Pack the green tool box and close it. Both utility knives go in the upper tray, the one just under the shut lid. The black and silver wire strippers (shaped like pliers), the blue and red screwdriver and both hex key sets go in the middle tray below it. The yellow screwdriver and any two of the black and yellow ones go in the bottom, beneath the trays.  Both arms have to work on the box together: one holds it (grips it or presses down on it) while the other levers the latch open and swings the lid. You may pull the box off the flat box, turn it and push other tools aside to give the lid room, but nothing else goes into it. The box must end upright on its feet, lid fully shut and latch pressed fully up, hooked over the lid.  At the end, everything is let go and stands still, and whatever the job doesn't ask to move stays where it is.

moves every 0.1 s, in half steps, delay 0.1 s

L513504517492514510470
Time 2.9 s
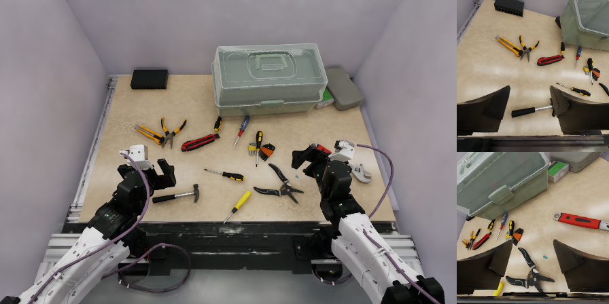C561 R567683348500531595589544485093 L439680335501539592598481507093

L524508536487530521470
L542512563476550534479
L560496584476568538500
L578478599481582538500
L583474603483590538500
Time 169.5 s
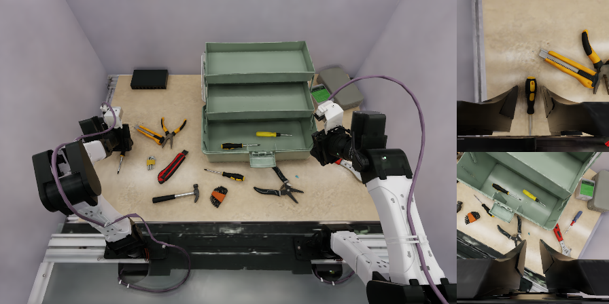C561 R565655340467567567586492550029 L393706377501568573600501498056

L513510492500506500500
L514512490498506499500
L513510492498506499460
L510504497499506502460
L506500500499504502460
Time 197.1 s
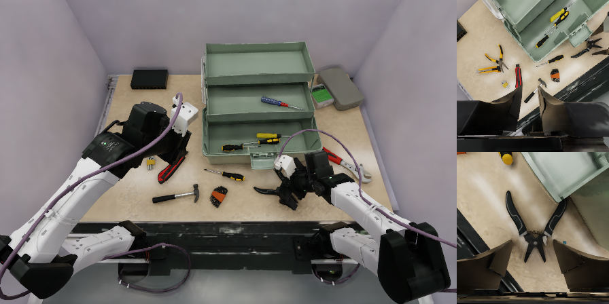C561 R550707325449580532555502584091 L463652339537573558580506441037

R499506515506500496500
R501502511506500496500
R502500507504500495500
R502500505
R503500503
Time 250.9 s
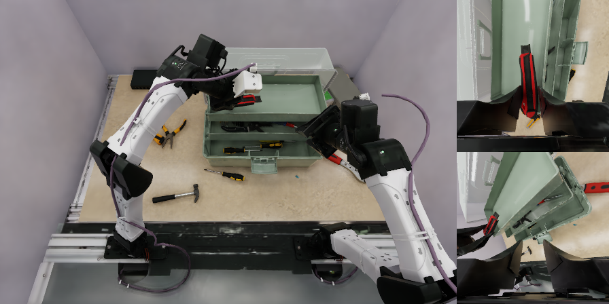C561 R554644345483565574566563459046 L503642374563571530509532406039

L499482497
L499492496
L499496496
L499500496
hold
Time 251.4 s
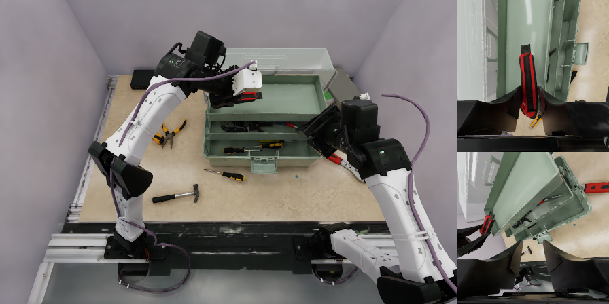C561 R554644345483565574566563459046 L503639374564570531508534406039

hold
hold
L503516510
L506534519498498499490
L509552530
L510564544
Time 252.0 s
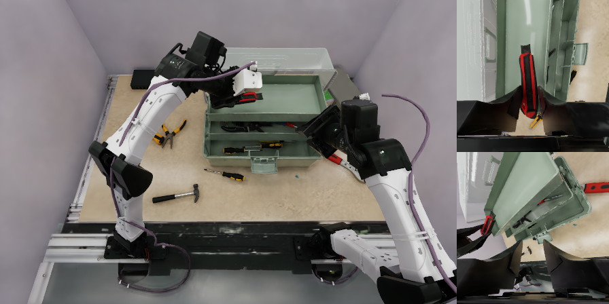C561 R554644345483565574566563459046 L503641375565570530507533406039

L510564550
L513562555
L515566549
L515566543
L510552531
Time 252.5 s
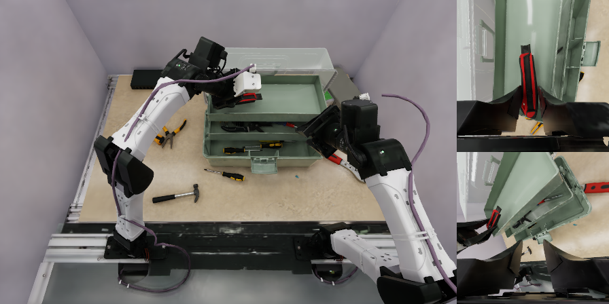C561 R554644345483565574566563459046 L504648380565569531509534406039

L507540523
L504532518
L503532516
L504532514
L502534513
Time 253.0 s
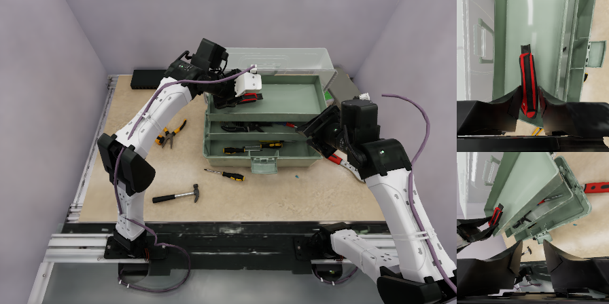C561 R554644345483565574566563459046 L505649382566569531509534406039

L502532511
L502524507
L501510503
L502498501
L500492500
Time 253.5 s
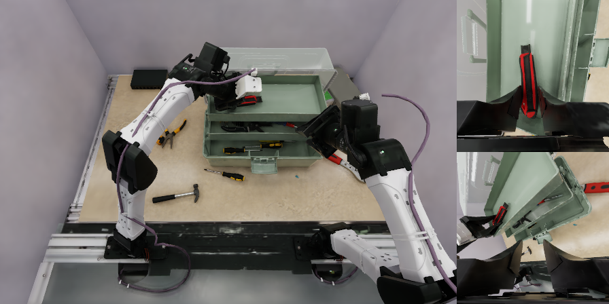C561 R554644345483565574566563459046 L505654384564570530508532406039

L500494500
L499494497
L499496497
L499496497
L499494497
L499496497
L499496497
L499496497
L499496497
L499496497
L499496497
L498496499
L499496497
L499496497
L499496497500500500514
L500494500500500500513
L500494500502500501512
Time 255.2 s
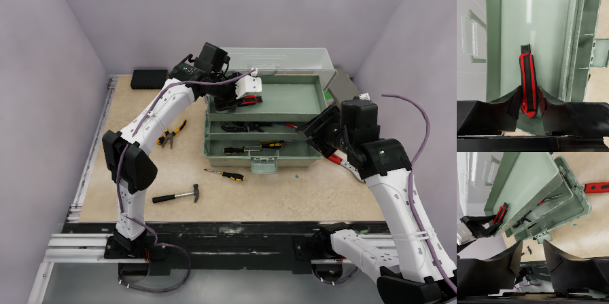C561 R554644345483565574566563459046 L505654384564570530508532406044

L500494500
L500494500
L500494500
L500492500
L497474484
L493454470
L487428451
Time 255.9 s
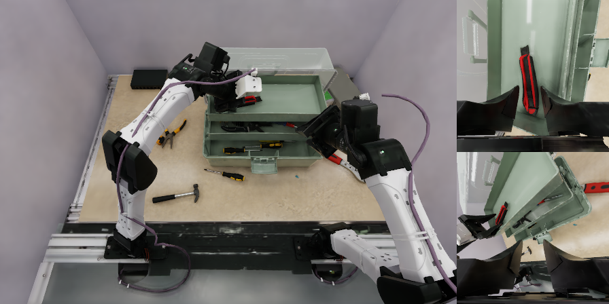C561 R554644345483565574566563459046 L505653384565570530508533406051

L484410435
L475416426496490501500
L465436424491482501500
L437488442483452500500
L418530463477428500500
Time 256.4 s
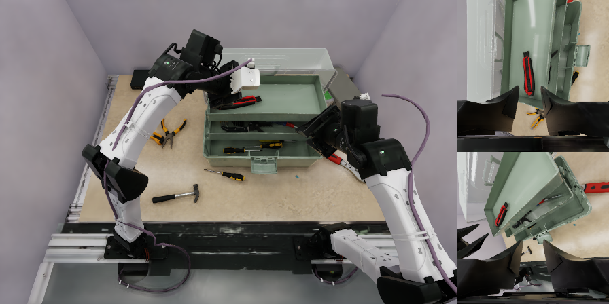C561 R554644345483565574566563459046 L501634373566566536512538408051

L403568481471408498500
L404570501477396494500
L406568514482390492500
L404562515484388490500
L402560521486388491500
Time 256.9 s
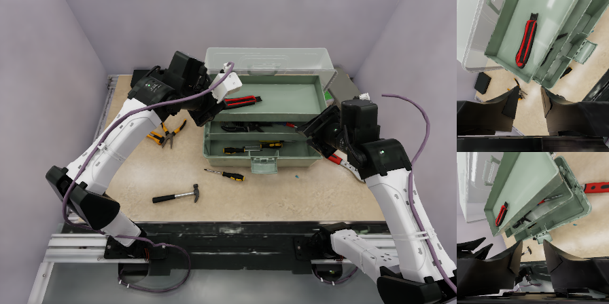C561 R554644345483565574566563459046 L483642365543573553555526420051

L397562522486386491500
L394570525486384491500
L393578522486384493500
L392584524499388489500
L390588524512390489500
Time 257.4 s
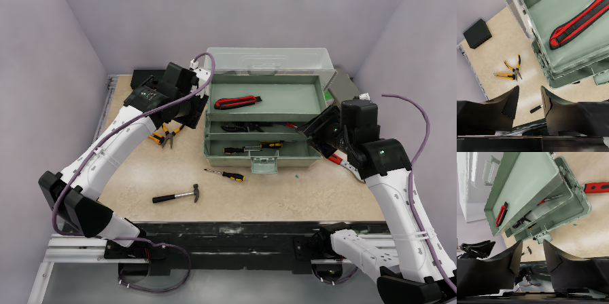C561 R554644345483565574566563459046 L465651367510576565592517466051

L391596528525392488500
L397582541538394488500
L403576555549394487500
L402574564555394487500
L401580565556394490500
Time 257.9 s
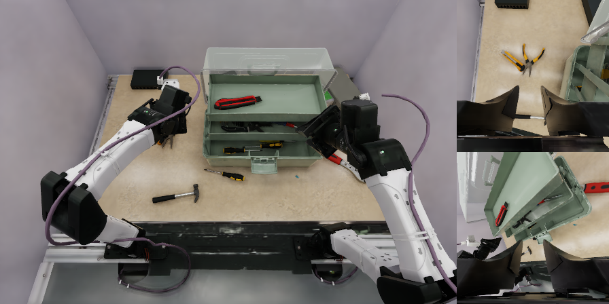C561 R554644345483565574566563459046 L446667369474569568596512524051

L399588565555394489500
L405594560549398492500
L407596550547402493500
L420580536541416497500
L428568524536428500500
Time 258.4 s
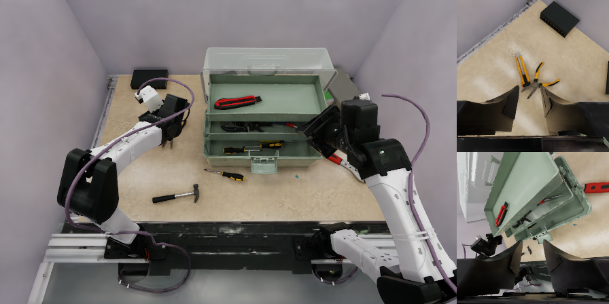C561 R554644345483565574566563459046 L431682378442554561569493572051

L447542513525450502500
L462524506518466504500
L473510504513478506500
L478508503508484507500
L480512502503488510500
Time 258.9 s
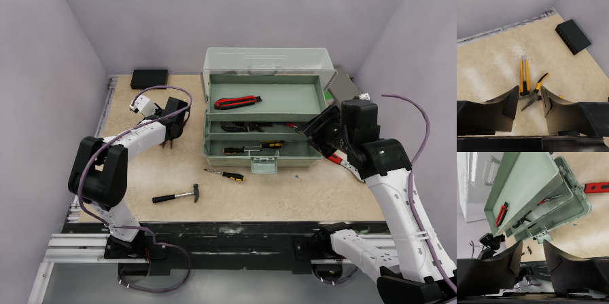C561 R554644345483565574566563459046 L426687380432550553551481584051

L481514500501490509500
L484514499499490508500
L486510497498494506500
L491504497
L495500496
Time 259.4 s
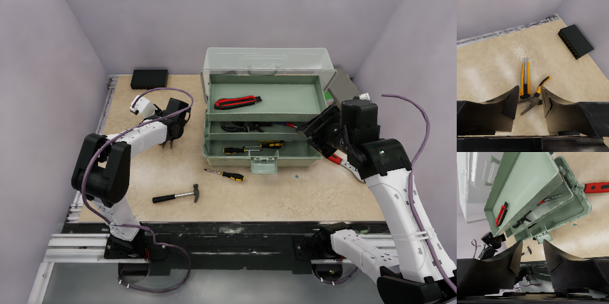C561 R554644345483565574566563459046 L424689381427547550548482586051

hold
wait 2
L492524504
L484548509
L478568514
L476588509495504502500
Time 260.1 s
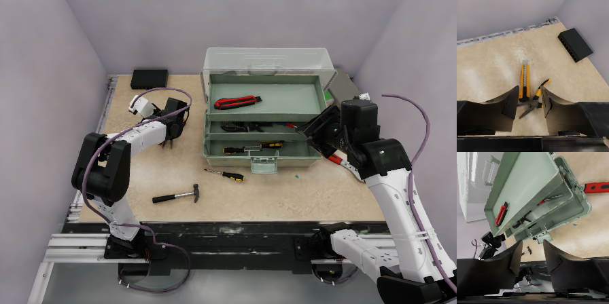C561 R554644345483565574566563459046 L422690382426546550546480586051

L485578507496506501500
L495558509498508499500
L501540511499508497500
L501538509499508497500
L501544504495508496500
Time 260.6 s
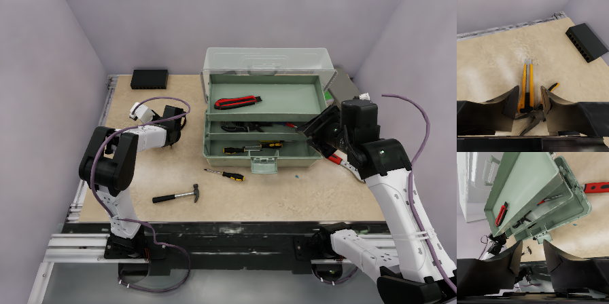C561 R554644345483565574566563459046 L418700384425544549546481587051

L500550500492508497500
L501542496492508497500
L504532495494508498500
L506524494495508496500
L506522494493506496500
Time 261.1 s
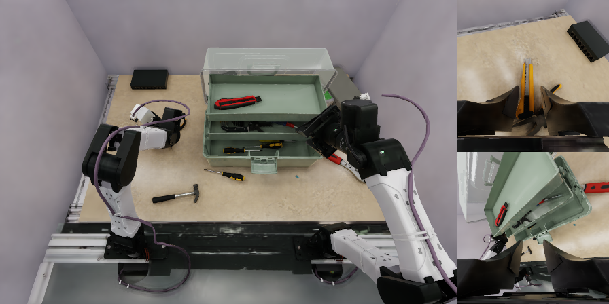C561 R554644345483565574566563459046 L417703385425544550546480587051

L507522492492506497500
L505522491492506497500
L505520491492506497460
L503518492494504498460
L503508497496502499461
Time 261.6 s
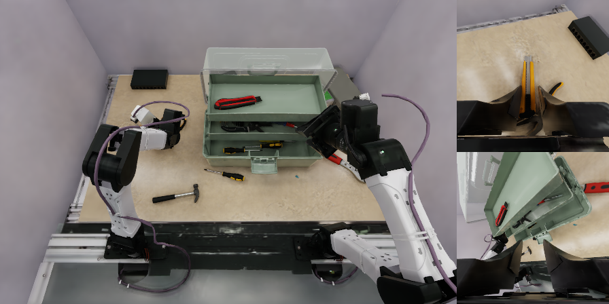C561 R554644345483565574566563459046 L417705384426545550547481586035

L503508499498502499470
L503506499498502499470
L503506499498502499470
L503506497
L501506496
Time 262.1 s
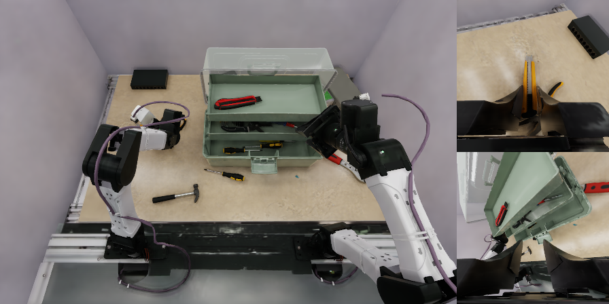C561 R554644345483565574566563459046 L417705385427545551548481586031

L501506496
L501506496
L501506496
L501506496
L501506496
L501506496
L516496495496508499490
L533488497496514499490
L548478495497520501490
L557470494497524501490
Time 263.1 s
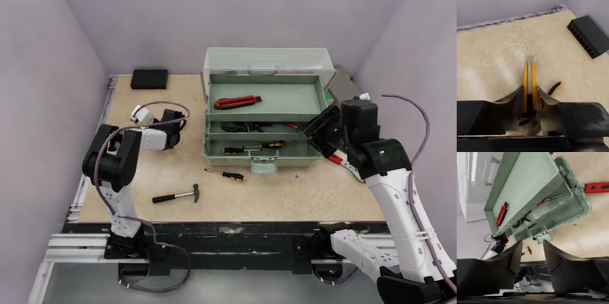C561 R554644345483565574566563459046 L418705385427545552549481585031

L567462496497528501490
L568452500500528500490
L563444503502526501490
L559436506506524500490
L556428509508524501490
